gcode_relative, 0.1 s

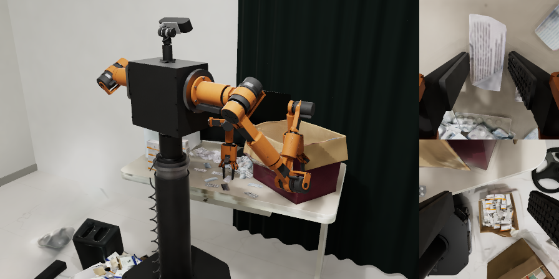R 374 -404 215, 25 1 -97, -1 -100 -1, 73. L 466 37 12, -1 0 -100, -33 95 0, 42. Camera -1033 -1088 918, 72 61 -34, 64 -76 0

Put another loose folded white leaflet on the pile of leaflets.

T2 G91 G1 X0.0 Y0.0 Z0.0 A0.0 B0.0 C0.0 S25.4
